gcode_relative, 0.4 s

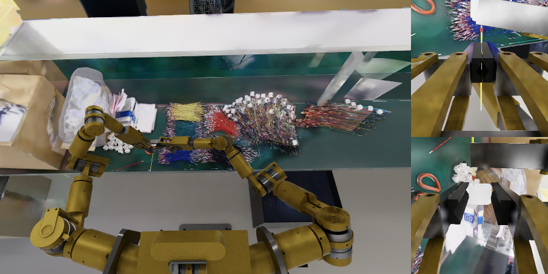R 484 238 190, 20 91 -37, 2 38 93, 28. L 445 251 192, -2 -37 -93, -5 -93 37, 0. Camera -14 -48 1226, 46 2 -89, -1 -100 -2

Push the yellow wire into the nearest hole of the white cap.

T1 G91 G1 X0.2 Y-0.1 Z-0.4 A0.0 B0.0 C0.0 S0.0
T2 G91 G1 X4.3 Y0.1 Z0.0 A0.0 B0.0 C0.0 S0.0
